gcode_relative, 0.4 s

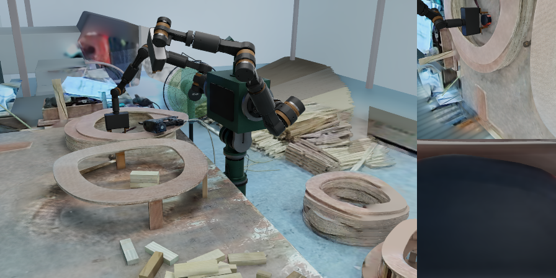R 446 -660 25, 0 0 -100, -99 11 0, 72. L 451 62 582, -9 -78 -62, 8 61 -79, 72. Base. Head -25 40. Camera 993 1623 841, -43 -83 -34, -89 46 0

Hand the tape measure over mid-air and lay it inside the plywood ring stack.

T1 G91 G1 X2.3 Y1.0 Z62.3 A0.2 B-0.3 C0.2 S72.0
